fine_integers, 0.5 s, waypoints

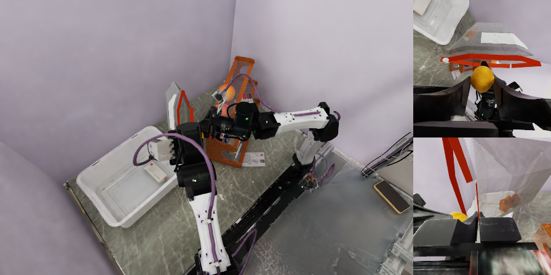R 323 90 417, 86 51 -3, 42 -75 -50, 2. L 277 130 442, 78 -33 -53, 42 -35 83, 55. Camera -76 389 1049, 43 -39 -81, -68 -74 0
32310,8974,41718,-18583,-20,-15539,158,27672,13000,44239,19567,10830,7612,5461

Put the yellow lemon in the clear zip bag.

32328,8943,41694,-18583,-20,-15539,0,33957,14345,42873,18973,11663,9295,4232
